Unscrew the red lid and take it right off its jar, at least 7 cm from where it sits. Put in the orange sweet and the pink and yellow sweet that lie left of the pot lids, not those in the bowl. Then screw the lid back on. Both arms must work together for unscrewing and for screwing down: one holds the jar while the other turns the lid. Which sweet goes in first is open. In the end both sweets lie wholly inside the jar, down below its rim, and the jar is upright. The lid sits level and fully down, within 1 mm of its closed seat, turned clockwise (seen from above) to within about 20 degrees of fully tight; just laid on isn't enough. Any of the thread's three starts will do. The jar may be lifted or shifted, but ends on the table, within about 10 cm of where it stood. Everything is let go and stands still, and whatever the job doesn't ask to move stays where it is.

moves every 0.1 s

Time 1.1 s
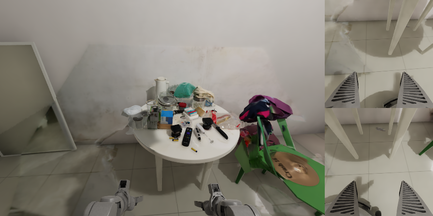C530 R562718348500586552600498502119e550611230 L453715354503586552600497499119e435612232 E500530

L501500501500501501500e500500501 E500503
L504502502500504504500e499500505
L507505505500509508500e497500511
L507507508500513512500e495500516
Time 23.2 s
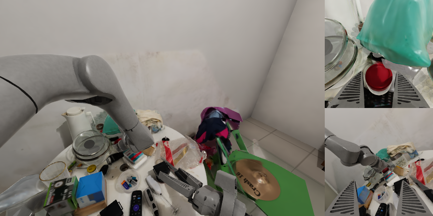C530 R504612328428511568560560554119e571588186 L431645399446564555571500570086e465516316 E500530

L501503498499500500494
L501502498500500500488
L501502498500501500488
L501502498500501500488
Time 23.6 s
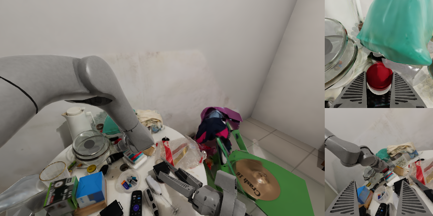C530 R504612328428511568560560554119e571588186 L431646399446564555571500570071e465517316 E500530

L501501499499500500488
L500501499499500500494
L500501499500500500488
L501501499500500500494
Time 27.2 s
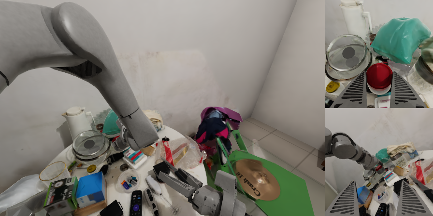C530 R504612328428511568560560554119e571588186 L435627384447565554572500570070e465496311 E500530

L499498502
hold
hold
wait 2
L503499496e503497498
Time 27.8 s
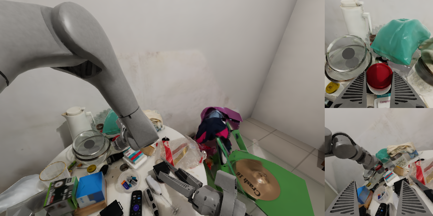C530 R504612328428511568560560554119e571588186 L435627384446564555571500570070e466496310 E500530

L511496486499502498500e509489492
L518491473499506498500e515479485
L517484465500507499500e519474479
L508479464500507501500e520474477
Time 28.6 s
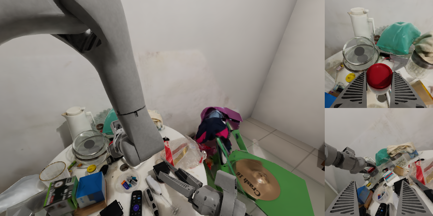C530 R504612328428511568560560554119e571588186 L439617366452564560578500563070e475484300 E500530

L502501499
L502501499
L502501499
L502501499
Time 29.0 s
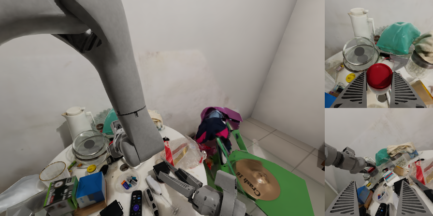C530 R504612328428511568560560554119e571588186 L439617366452564560578500562070e476484300 E500530

L502501499
hold
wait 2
L500496499e497496498
L500486499e495487493
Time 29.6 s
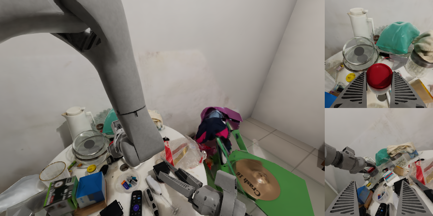C530 R504612328428511568560560554119e571588186 L440616366452565560579501562070e475483299 E500530

L499482500e495484491
L500489501e497490494
L500496501
hold
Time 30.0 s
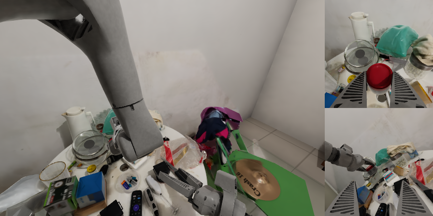C530 R504612328428511568560560554119e571588186 L440613366452564560578501562070e474479297 E500530

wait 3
R499501503501500500500e500503503
R496504513503500501500e497509511
R489507525505500501500e494518522
R481507537508500501500e491525534
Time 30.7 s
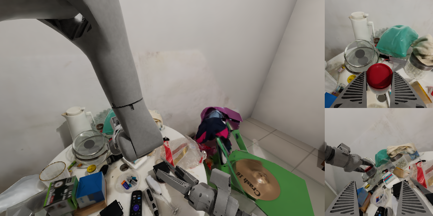C530 R500615334428507569559558556119e569593192 L440613366452565560578501562070e474479297 E500530

R472506545510499500500e489529544
R462505550512497499500e487531554
R451502551514495498500e486529563
R441498549516492496500e486525569
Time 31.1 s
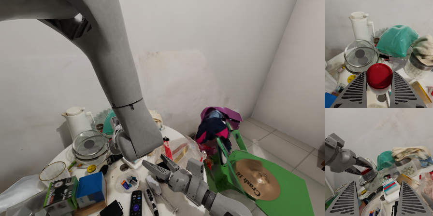C530 R482619351424499565557547568119e564603213 L440613366452565560578501562070e474479297 E500530

R435494544518490494500e487519573
R433492537519489492500e487513573
R436492530519488491500e488506570
R441493523519488490500e490500566
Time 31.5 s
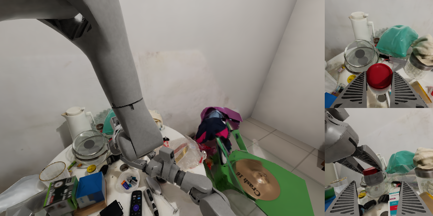C530 R455619362414494550548523585119e559608239 L440613366452565560578501562070e474479297 E500530

R450495518518489489500e492496558
R462497514515491490500e493494548
R473497510512493493500e495494536
R484498506507495495500e497495522
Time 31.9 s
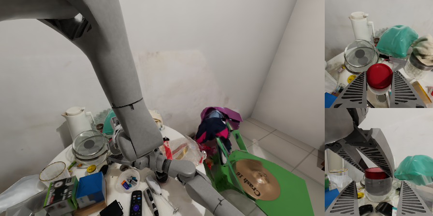C530 R440619366408497539539501592119e556606255 L440613366452565560578501562070e474479297 E500530

R493498503503498498500e499498510
R497499500
hold
hold
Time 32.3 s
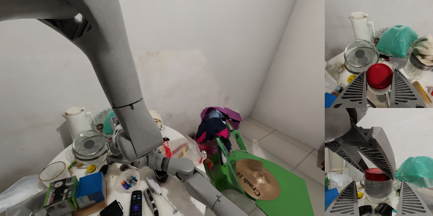C530 R439619366407497538538499593119e556606257 L440613366452565560578501562070e474479297 E500530

hold
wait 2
R500500500500500500460
R500500500500500500460
R500499500500500500460
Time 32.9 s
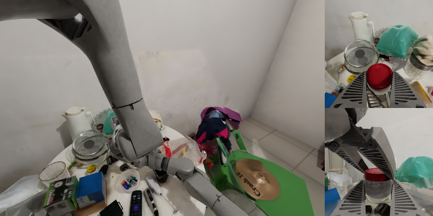C530 R439619366407497538538499593072e556606258 L440613366452565560578501562070e474479297 E500530

R500499500500500500460
R499499500500500500460
R499499500500500500460
R500500500500500500460
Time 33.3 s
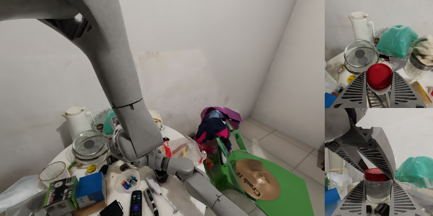C530 R439619366407497538538499593069e556606258 L440613366452565560578501562070e474479297 E500530

hold
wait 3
L500500500500500500522
L500500500500500500522
L500500500500500500514
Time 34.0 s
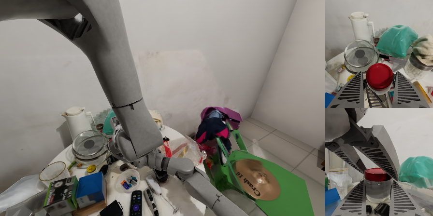C530 R439619366407497538538499593069e556606258 L440613366452565560578501562089e474479297 E500530

hold
hold
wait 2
L500501500494500495500
L500501500487500489500
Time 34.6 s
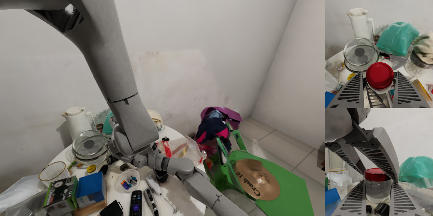C530 R439619366407497538538499593069e556606258 L439614366455570555579501562090e471475295 E500530

L501497500485499487500
L503495501485499487500
L504496503485500487500
L504496503485500486500e450489497
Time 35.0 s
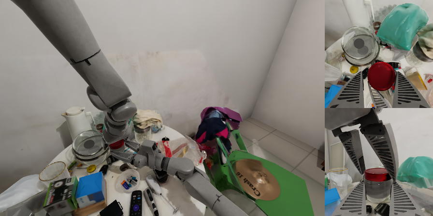C530 R439619366407497538538499593069e556606258 L439614365469588537579502562090e455465290 E500530

L505497502485499486500e446497503
L504498502485499486500
L503500501485499487500
L502501500484500487500
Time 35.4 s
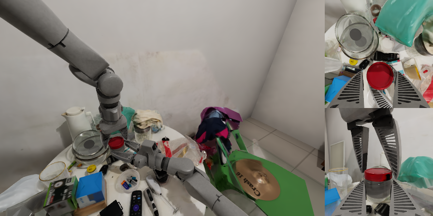C530 R439619366407497538538499593069e556606258 L440613365486598516579501562090e438467293 E500530

L502501501484500487500e454530519
L500502500484500487500e458537522
L499504499490499491500
L500504499497499497500
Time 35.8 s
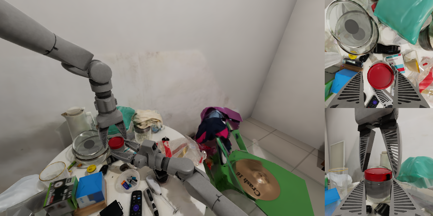C530 R439619366407497538538499593069e556606258 L440614365499600499579502561090e426476299 E500530

L503501500
L503501501
L503500501
L503500501
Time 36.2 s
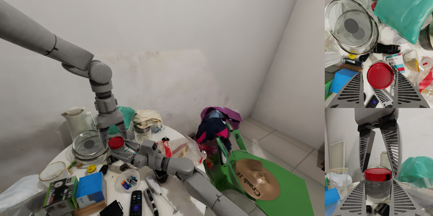C530 R439619366407497538538499593069e556606258 L440614365499600499579501562090e426477299 E500530

L502500501500500500492
L501500501500500500492
L500500500500500500484
L500500500500500500484
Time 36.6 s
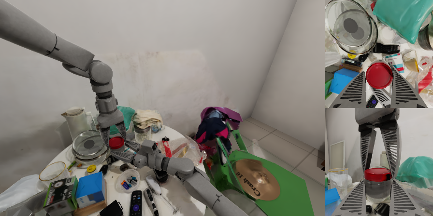C530 R439619366407497538538499593069e556606258 L441614365499600499579501562072e426477299 E500530

L500500500500500500484
L500500500500500500484
L500500500500500500492
L500500500500500500492
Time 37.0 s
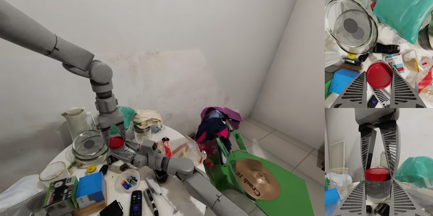C530 R439619366407497538538499593069e556606258 L441614365499600499579501562069e426477299 E500530

L500500500500496500492
L500500500500492500490
L499500500500485500490
L499499500500480500490
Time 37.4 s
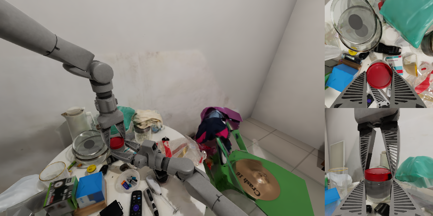C530 R439619366407497538538499593069e556606258 L441614365500600499568501574069e426476299 E500530

L499499500500474500490
L499499500500469501490
L499500500500466501490e499497497
L499499500500465501490e497498498
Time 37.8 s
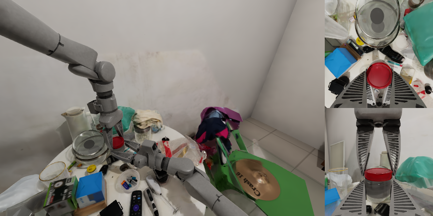C530 R439619366407497538538499593069e556606258 L440614365500600498528502596069e427475298 E500530

L499500499500464500490
L499501500500465500490
L499501500500467501490
L499501500500467501490
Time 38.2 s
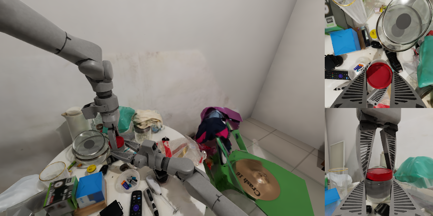C530 R439619366407497538538499593069e556606258 L439614365501600499477501597069e428475298 E500530

L499500499500472501490
L499500499500478500490
L499500500500484500490e496505503
L499501500500489500490
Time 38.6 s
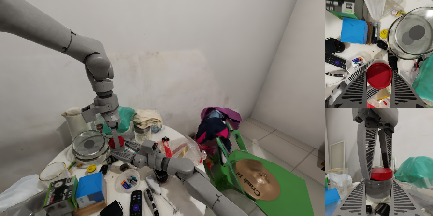C530 R439619366407497538538499593069e556606258 L439614364501600499450501587069e429476299 E500530

L499500499500494500490
L500497500
L500493500
L500489500
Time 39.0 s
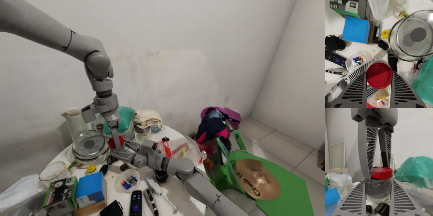C530 R439619366407497537538499593069e556606258 L439613364501600499447501585069e428476299 E500530

L500486500
L500484500
L500484500
L498483502
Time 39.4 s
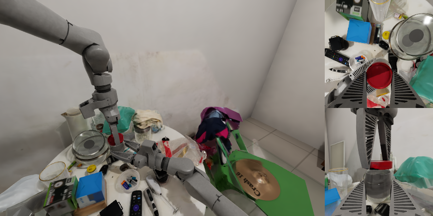C530 R439619366407497538538499593069e556606258 L440607364501600499447502585069e429473297 E500530

L498483502
L497483502
L497490502
L497496502
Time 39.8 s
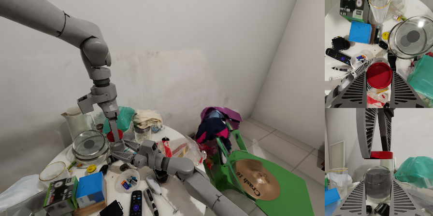C530 R439619366407497538538499593069e556606258 L440602364501600499447501585069e429471295 E500530

L498499501
L498499501
L498499501
L498499501
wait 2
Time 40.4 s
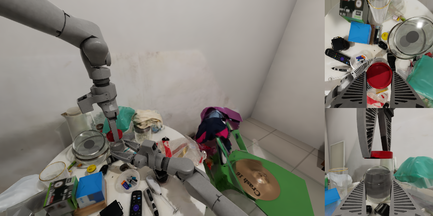C530 R439619366407497538538499593069e556606258 L439602364501600499447501585069e428471295 E500530

hold
L494501496e496500498
L480505484499498501490e483499492
L467511469499496502490e466499485
L460517454498496502490e453502476
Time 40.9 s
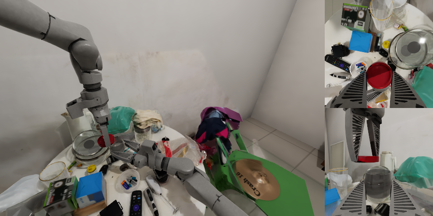C530 R439619366407497538538499593069e556606258 L429605355498600498444500583069e420471291 E500530

L465521445498497500490e445506470
L478523441e443511465
L493522444501502497490e447516464
L505518453502504496490e455519467
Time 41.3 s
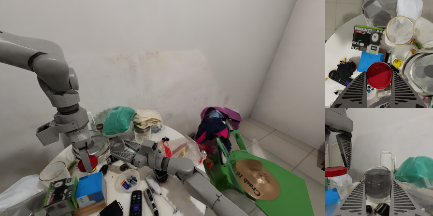C530 R439619366407497538538499593069e556606258 L419614335497600497443501583069e402474279 E500530

L513513466502504496490e466519474
L512507480502503497490e480514485
L506503491e491506493
L502500499
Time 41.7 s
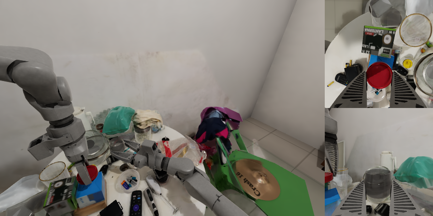C530 R439619366407497538538499593069e556606258 L423617325501600499447501585069e392480272 E500530

hold
hold
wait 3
L502514501e500507509
L502540501e497522521
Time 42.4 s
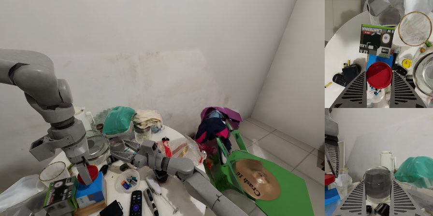C530 R439619366407497538538499593069e556606258 L423621327501600501447500585069e392481273 E500530

L502547497e496528524
L502529493e497518514
L501509497
hold
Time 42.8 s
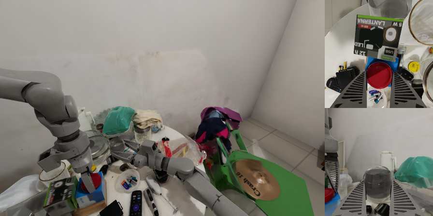C530 R439619366407497538538499593069e556606258 L423631325501600499447501585069e391487278 E500530

hold
hold
hold
L501500501500500500521
L501500501500500500521
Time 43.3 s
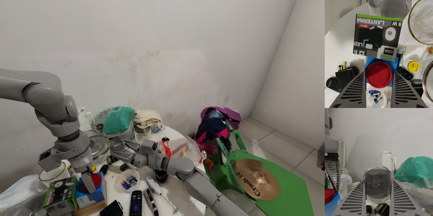C530 R439619366407497538538499593069e556606258 L423631326501600500447501585080e391487278 E500530

L500500500499500500515
hold
hold
hold
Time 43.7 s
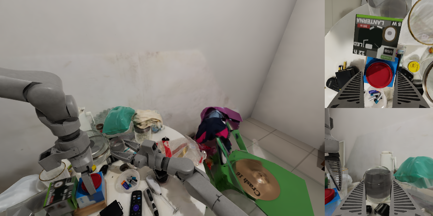C530 R439619366407497538538499593069e556606258 L423631326501600499447502585088e391487278 E500530

hold
L501498499
L501496499
L500491500
L499487500
L499485500
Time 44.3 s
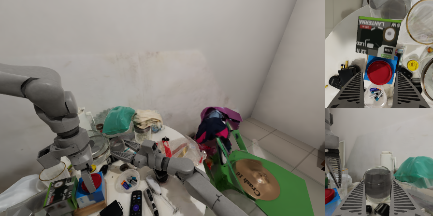C530 R439619366407497538538499593069e556606258 L424627326502600499447502585088e391485277 E500530

L499485500
L498486499501500501492
L498487499500500501492
L499488499500499500484
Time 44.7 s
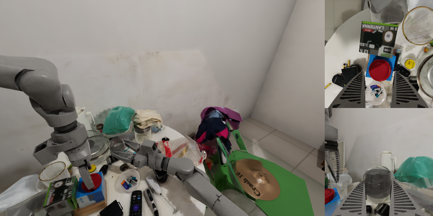C530 R439619366407497538538499593069e556606258 L423622326501600499447501585076e392483274 E500530

L499487500500499500484
L499486500500500500484
L499487499500500500484
L497487500500500501484
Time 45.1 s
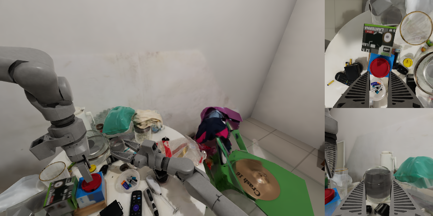C530 R439619366407497538538499593069e556606258 L424617326502600499447502585048e392481272 E500530

L497487499500500501492
L498492500
L498497501
hold
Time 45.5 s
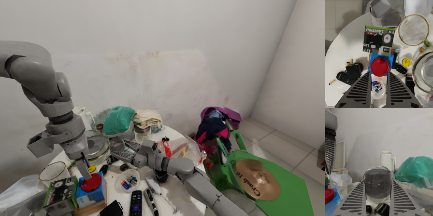C530 R439619366407497538538499593069e556606258 L423615326501600499447501585043e392479271 E500530

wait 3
L495499504500498500500e500500500
L485498514501491500500e500501501
L469498528502483500500e499503503
L454498536503476500500e499505505
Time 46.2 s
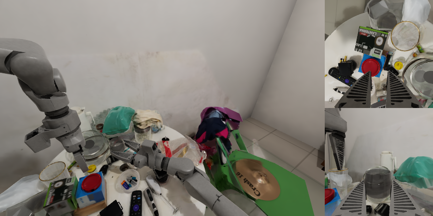C530 R439619366407497538538499593069e556606258 L415613334501600502434500575043e392480272 E500530

L442497537503471500500e498506505
L434496535504470501500e498507505
L432496529504471501500e498507505
L437495521503474501500e498507505
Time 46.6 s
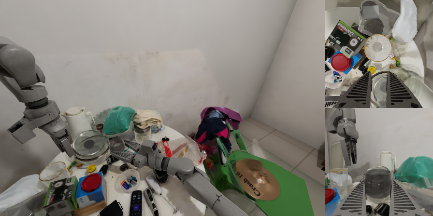C530 R439619366407497538538499593069e556606258 L389611347498600508410495542043e391482273 E500530

L448495514503479501500e499506504
L468498507502487500500e499503502
L486500502501495500500e499502501
L498501500
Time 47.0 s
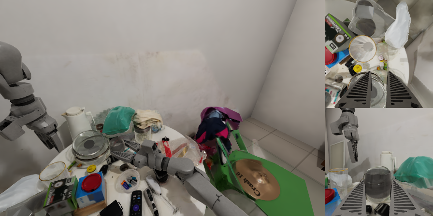C530 R439619366407497538538499593069e556606258 L378610349496599509404494528043e391483274 E500530

hold
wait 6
L498502499499499500500e502501504
L494508497497496499500e504502511
L490515494495492498500e508506520
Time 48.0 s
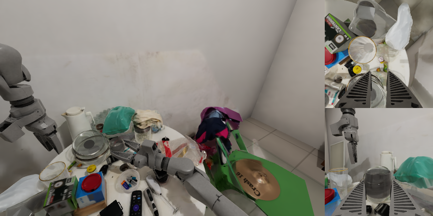C530 R439619366407497538538499593069e556606258 L377612348498600507403496524043e392485277 E500530

L486521493493490498500e512510528
L483525492492488499500e515516535
L483530494491487499500e518522540
L485533497492486499500e520529543
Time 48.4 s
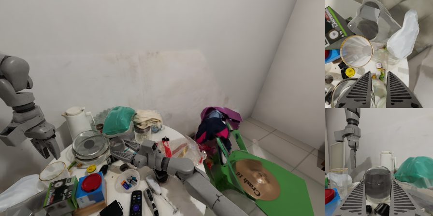C530 R439619366407497538538499593069e556606258 L371622346501600497400501506043e398491290 E500530

L488537499493487499500e522535542
L492537503494488499500e523541540
L498538507496490499500e523545536
L502539507497492499500e522546530
